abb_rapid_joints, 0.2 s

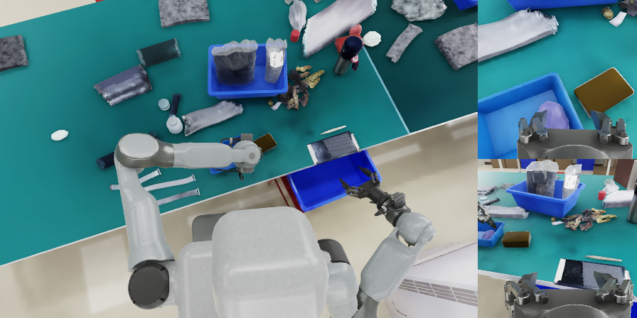R joints 84 -73 -86 117 5 -30 -80, 304 -437 196, 75 35 -56, 42 -91 -1, 89. L joints 154 79 -94 -95 -148 0 -63, 468 -66 95, 40 -6 -91, -11 -99 1, 70. Camera 55 -4 1326, 29 -2 -96, -9 -100 -1
T_ROB_R: MoveAbsJ [83.9,-73.0,-86.3,116.9,5.0,-29.9,-80.0], vmax, fine, tool0;
T_ROB_R: g_MoveTo 89.4;
T_ROB_L: MoveAbsJ [153.7,78.6,-93.7,-95.0,-148.0,0.1,-63.2], vmax, fine, tool0;
T_ROB_L: g_MoveTo 70.3;

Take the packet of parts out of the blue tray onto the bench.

T_ROB_L: MoveAbsJ [156.4,79.2,-97.0,-95.1,-153.2,-12.4,-72.2], vmax, fine, tool0;
T_ROB_L: g_MoveTo 66.8;
